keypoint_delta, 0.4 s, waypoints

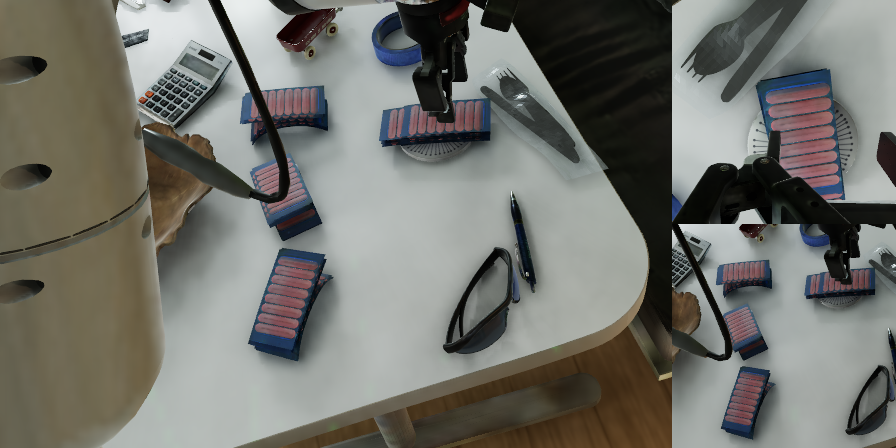R -21 640 643, 3 100 -4, -31 -3 -95, 68. Camera 717, -21 78 59, 97 25 0

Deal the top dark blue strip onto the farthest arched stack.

R534526506480499508509504510
